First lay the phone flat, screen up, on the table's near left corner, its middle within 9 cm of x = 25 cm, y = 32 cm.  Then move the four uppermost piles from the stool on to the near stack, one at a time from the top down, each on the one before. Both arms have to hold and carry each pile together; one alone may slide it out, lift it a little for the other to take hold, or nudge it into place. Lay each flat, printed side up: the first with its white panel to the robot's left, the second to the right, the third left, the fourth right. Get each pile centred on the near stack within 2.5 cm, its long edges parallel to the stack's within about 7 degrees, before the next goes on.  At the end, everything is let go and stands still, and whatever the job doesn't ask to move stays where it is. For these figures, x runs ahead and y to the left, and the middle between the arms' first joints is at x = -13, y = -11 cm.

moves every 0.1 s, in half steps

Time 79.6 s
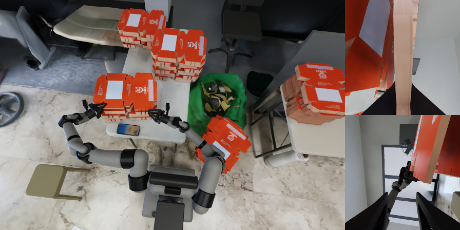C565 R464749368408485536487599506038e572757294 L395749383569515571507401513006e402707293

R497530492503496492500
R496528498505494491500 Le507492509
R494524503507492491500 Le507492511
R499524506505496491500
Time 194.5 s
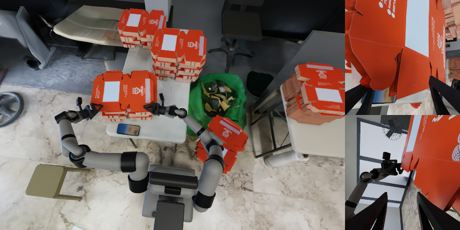C565 R457747375402507521512597522041e566742309 L384755377555555563563423512074e402692286

R517492548511490469500 L526488533
R515494543511492473500 L521488526
R507496529510494481500 L514488521
R504498522506496485500 L512486517
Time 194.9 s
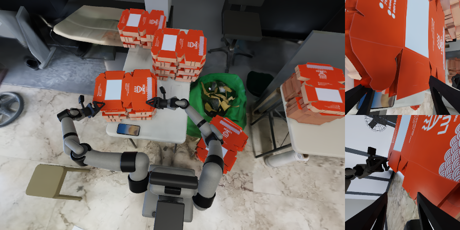C565 R462749384405527516531591529041e563729315 L387755381555554563562423512074e403694288

R504500520505496487500e488456515 L509488513
R504496518507496489500e487458513 L509488511
R499496510507494491500 L509488511
R494500505503494494500 L509488511
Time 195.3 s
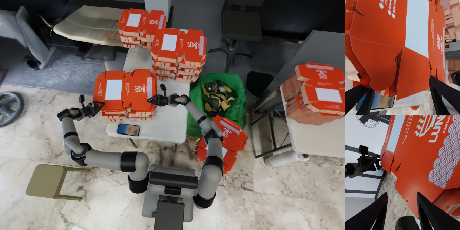C565 R464749388407534515537587533041e561723318 L387755382555554563562423512074e403694289

R494498505 L509488511
R496496504502498498500 L509488509
R497496506502498496500 L507490507
R499496510504498496500 L502496504
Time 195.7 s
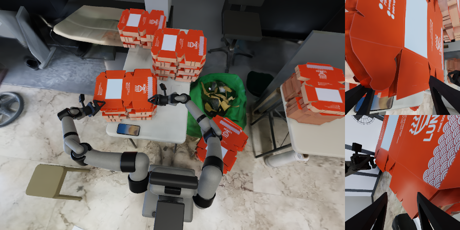C565 R465751390409538515541585533041e559721318 L388754383555553564562422511074e403694289

R497492506 L502498502
R494490501
R494492499
R494492499
R494492499
R494492501
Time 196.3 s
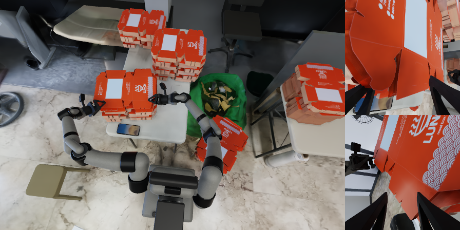C565 R465750390409539515541584534041e558720319 L388754383556553564562422511074e403694289

R494494501
R496498500
hold
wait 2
R486510504
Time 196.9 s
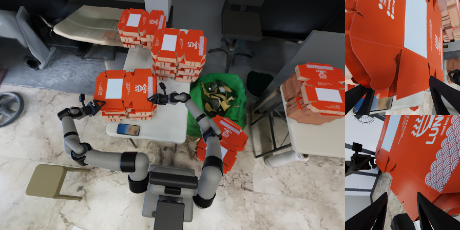C565 R464750391409538515541584535041e557720319 L388754383556553564562422511074e403694289

R477520509
R478516504
R488512501
R498518500
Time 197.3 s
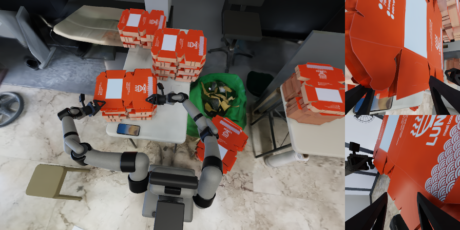C565 R461753391409538514541584536041e554720320 L388754383556553564562422511074e403694289

R502524502
R502524500
R500516500
R502518500
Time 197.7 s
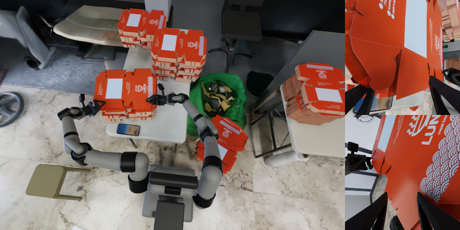C565 R461755392408538514540584536041e554721320 L388754383556553564562422511074e403694289

R506522499
R506522499
R508524499
R508526499
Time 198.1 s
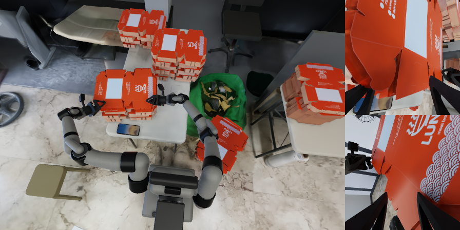C565 R461756392408537514539585536041e554721320 L388754383556553564562422511074e403694289

R508526499
R508526499
R508524499
R508524499
R508526499
R508526499
R508524499
R508524499
R508524499
R514530498
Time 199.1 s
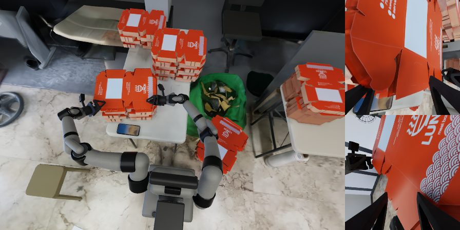C565 R461756392408536514538585536040e554722320 L388754383556553564562422511074e403694289

R518534498 L496500500
R518534498497502494500 L490500497
R516534498497500492500 L481498496
R516532500497502492500 L471498495
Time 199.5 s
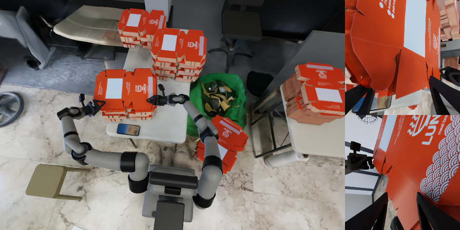C565 R461756392407534513537586537040e554722319 L388753383557552563561421510074e403695290

R516532500497502492500 L461504492
R516532500497502492500 L458506488
R514530498497502492500 L467506490
R514528498497502492500 L471506491
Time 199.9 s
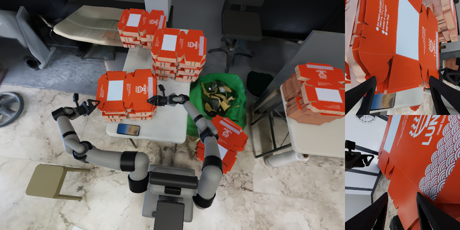C565 R462757392408536513538585536039e554722319 L380750382556551565562422508074e403696292

R510518499 L470522485494500501500
R502502500 L478526478492500501500
R496486500 L485522475494500501500
R496486500 L490518479
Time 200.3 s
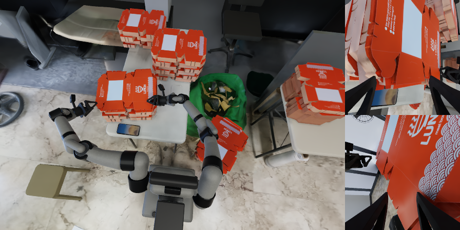C565 R462757392409538514541584535039e554721320 L376750380556551565561422509074e403697293

R498476500 L488514479
R498466500 L490512481
R498466500 L488514483
R498464500 L491516487
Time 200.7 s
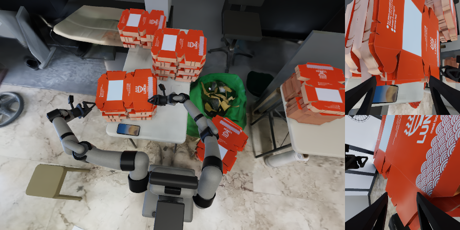C565 R464757392410541514544584534040e554720320 L375749378556551565561421509074e403697292

R496460500503498506500 L493516489
R494456501503498506500 L495514490
R494456501503500508500 L493514491
R494458499503500508500e506500499 L493514489
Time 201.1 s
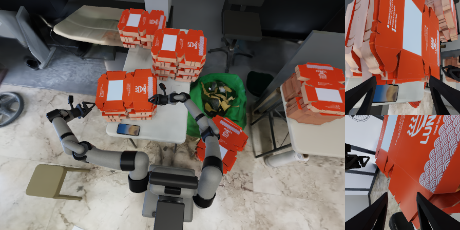C565 R465754391410541514544583534040e556720319 L375749377556551565561422509074e403696292

R494460501503500506500 L495514489
R494464503503500506500 L493514489
R492470499501498506500 L495516490
R490472499501498508500 L497518492
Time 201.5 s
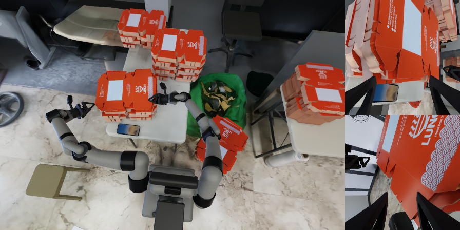C565 R465752391410542514544583534040e557720319 L374748377556551565562422509074e403696291

R488470501503498508500 L497518492
R488470501503498508500 L497518492
R488470501503498508500 L497516494
R490478499 L497514494
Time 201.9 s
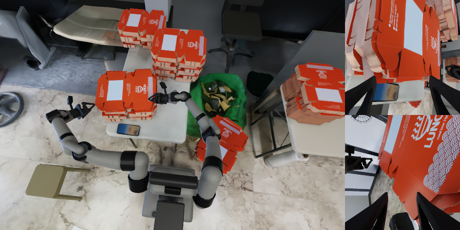C565 R465751392410540515543584535040e557719319 L374749377556552565562422509074e403696291

R494486499 L500510496
R494490499 L500506498
R496494500 L500504498
R498496500
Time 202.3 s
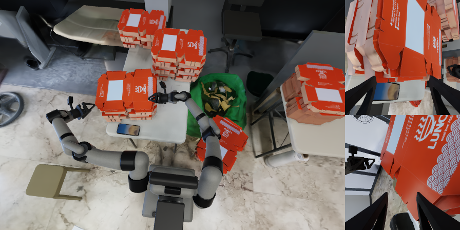C565 R465749392409539514541584535040e557719319 L374750376556553564562422510074e403696291

hold
hold
hold
R513506509500504502500 L505508491498500498500
R526510517500508504500 L510516481494502497500
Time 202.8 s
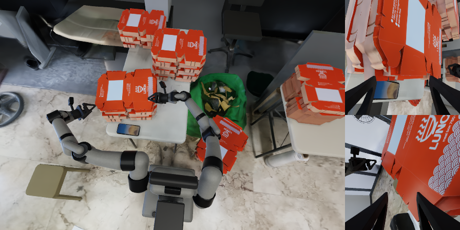C565 R465749392409538515540584535040e557720319 L375752375557553563561422511074e403696290

R547522527501516508500 L516530466489506495500
R564534535501520508500 L523536455489506491500
R568540535499520508500 L527538453489506489500
R564536531501520508500 L527536455489506489500
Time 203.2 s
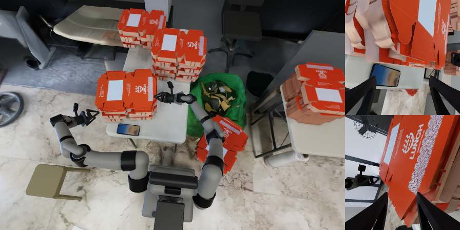C565 R475753399409531527539587531040e563724317 L380760366562556555557420516074e402695287

R557536526501518508500 L529534457491504489500
R559540524501518506500 L531540454489504489500
R542530518500512504500 L519526470493504493500
R540530514500512504508e516534482 L519522470495502492495
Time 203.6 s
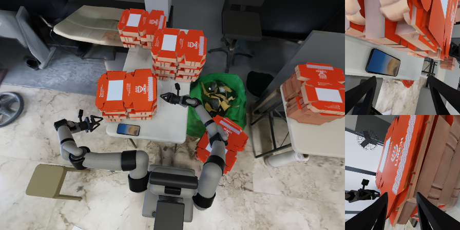C565 R485757403410526536537588528041e569729313 L385767358567555550552417521073e401694284

R544532517503516506508e520540480 L530528461493502491495
R552546516500520504505 L533540448489502489500
R541542510498514500500 L519524470493502495500
R541538510498514502507 L523522471495502492495
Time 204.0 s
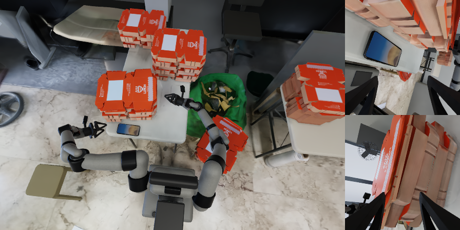C565 R493763406414523546537590525049e572735310 L391773350571554545547416525068e401694282

R542532514500516504507 L537528468495502489495
R548540513500518504500 L544540457493504487500
R539538506498512500500 L527526475497502492500
R537534504498512500507 L530520479497502492500
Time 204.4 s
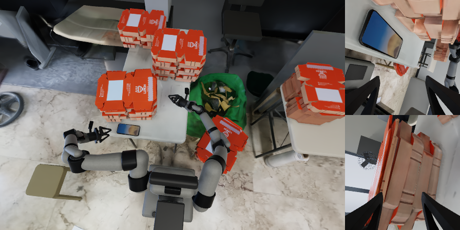C565 R500769409418520554537591521055e574739307 L398780343576550541542414528064e401694281

R537530508500514502507 L541526473497502490500
R545538507498516502500 L553538466493504487500
R534536502498512500500 L534528478495502490500
R536532502498512502506e508528479 L532524480497502492492
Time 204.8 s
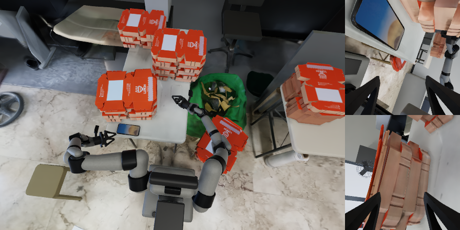C565 R507773410423519561537591518061e576742304 L406786337580546538536412531062e401695280

R541530504498516504506 L543530473497502490492
R546544501496518502500 L552538462493502489500
R532542497496512498500 L534526476495502494500
R538540498496514498505 L534524478497502494500
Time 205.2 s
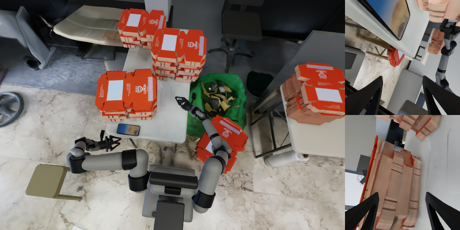C565 R513778411429517568535593514066e578747300 L415792331583543536531411534056e401697280

R546536501496518500505 L541530471497500492500
R558548498494520501500 L552540456493500491500
R542544493494514499500 L533526472495502494500
R535536492496514500500 L534522480497502494500
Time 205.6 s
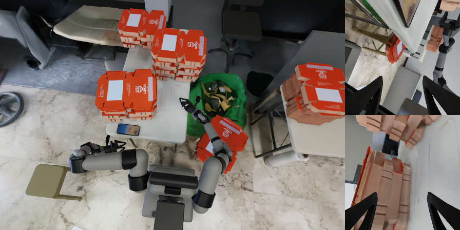C565 R521784411436517575536593509069e579750296 L423798324585540534527411537056e400699280

R540530496496516500500 L546528475497502492500
R548538495494516501500 L558536463495502490500
R537534492494512499500 L542526475495502492500
R535534490494512501500e502522478 L538522484497500494500
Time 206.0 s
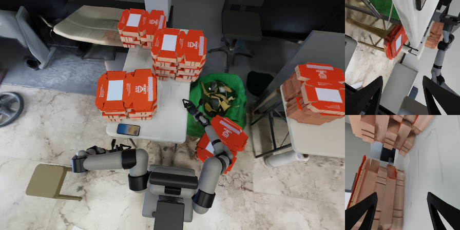C565 R528788411443517581535593505069e580753293 L431803319587537532523411539056e400703280

R539534490494514501500e501524474 L548528481497500492500
R545546487492518499500 L563534469495502490500
R527538485494512499500 L546524479497502492500e494526497
R536538484494512499500 L543524489499502494500e493530495
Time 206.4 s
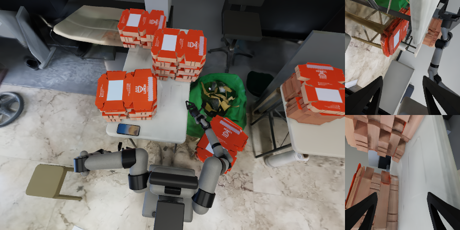C565 R534793409450518585534594500069e580756289 L441808315590532530518411541056e400707281

R546542481492516499500 L545536485500502496500
R556554476490520499500 L557544472497502494500
R536544480492512501500 L545526487
R530540479492510501500 L548520495501502494500
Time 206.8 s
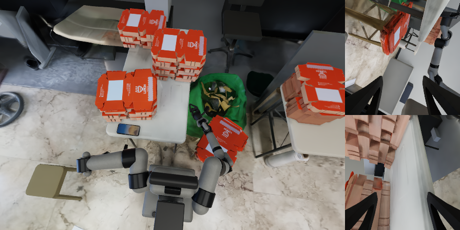C565 R542801406459521589533594493069e582759284 L451815312591530529517410541056e400714281

R536536478492514501500 L554526496502502496500
R543544473490516501500 L572530492501502492500
R528540477490510499500 L554518494501502492500
R526536477492510499500 L550518495499502494500
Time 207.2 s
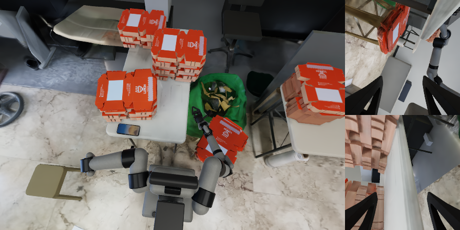C565 R548806403466524591532594487069e583761280 L461820310593526527514410540056e401721281

R530534477492512501500 L558522494502502496500
R537542470490512501500 L574524492501502492500
R527538475492508499500 L553516492499502492500
R527536475492510499500e499514476 L549516493501502494500e505540489
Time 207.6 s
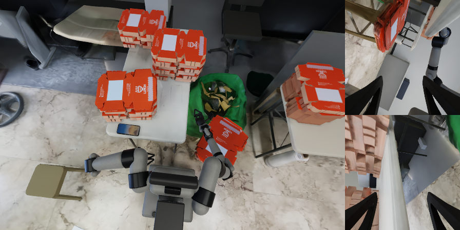C565 R554811399472527592530594482069e583762277 L473823309594522526510409540056e403729282

R531536470492512499500 L555522492e507546487
R534546462488512499500 L571524486501502494500
R521538470490508499500 L551516486499502494500
R527534471492510499500 L548518497502502496500
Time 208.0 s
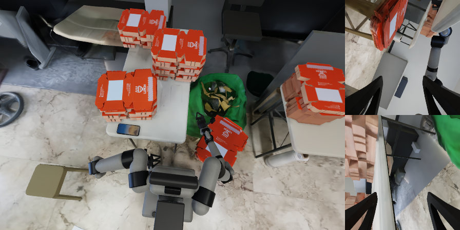C565 R559817394478531593528593476069e583764272 L484827306595519525508409540056e405737280

R529534467492510501500 L552526498
R536544458488512501500 L572528496504502496500
R527538467490510499500 L550516499
R523532467490508499500 L546518501
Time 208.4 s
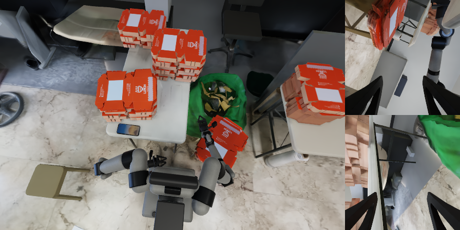C565 R564822389484534593526592470069e584765268 L495831305596517524506408540056e409745279

R526532465490510501500 L553522502504500500500
R535540456488512499500 L572522498
R522536463490508499500 L550514499e522540483
R520532464490506499500 L546512501504498498500e522538480
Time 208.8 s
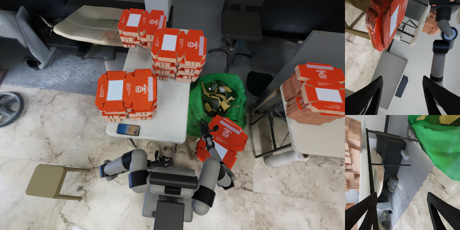C565 R568827383489539592524590465069e585766264 L506835304596516524506408538056e414753277

R528530461490508499500 L556516496
R535538454488512499500 L580514491502500496500
R522534463490508499500 L552510498
R520530462490506501500 L548510499
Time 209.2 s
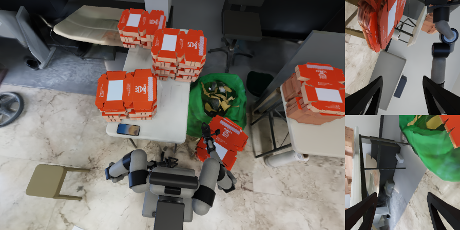C565 R573832377494543590521589459069e586766260 L518837303596514524504407537056e420760275

R527530457488508501500e516490480 L556518496502500500500
R535538448486510500500e516490478 L576514494
R520532460488506497500 L554506498
R510530461490506499500 L544506501504498500500e528526483
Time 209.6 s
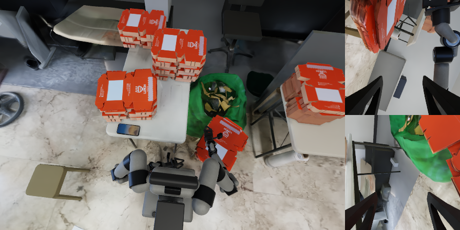C565 R579836371500547588519586454069e588765257 L529839302596512524503407537056e427766274

R514524462490506501500 L540512498e530526481
R516528460490504501500 L546510497
R518524466490504499500 L538506500
R515518472492504499500 L527506505
